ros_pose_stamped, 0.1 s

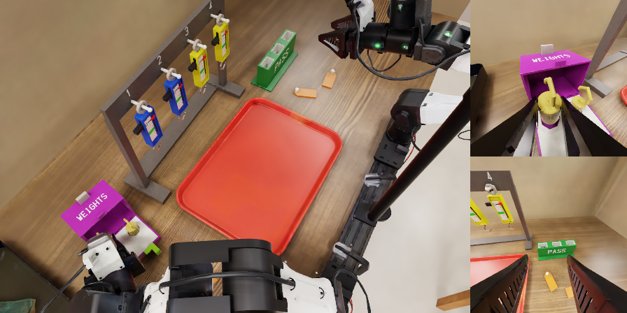R 263 -278 245, 93 -11 -35, -12 -99 1, 57. L 454 371 73, 83 -47 -29, -49 -87 3, 32. Camera 110 415 794, 26 -44 -86, -86 -51 0
right_pose: {position: {x: 0.2630, y: -0.2778, z: 0.2451}, orientation: {x: 0.819, y: -0.047, z: 0.570, w: 0.037}}
right_gripper: {position: 0.0567}
left_pose: {position: {x: 0.4539, y: 0.3714, z: 0.0727}, orientation: {x: 0.781, y: -0.194, z: 0.572, w: 0.159}}
left_gripper: {position: 0.0324}

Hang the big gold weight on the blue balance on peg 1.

right_pose: {position: {x: 0.2631, y: -0.2777, z: 0.2451}, orientation: {x: 0.819, y: -0.047, z: 0.571, w: 0.036}}
right_gripper: {position: 0.0575}
left_pose: {position: {x: 0.4510, y: 0.3356, z: 0.1406}, orientation: {x: 0.769, y: -0.184, z: 0.598, w: 0.131}}
left_gripper: {position: 0.0288}
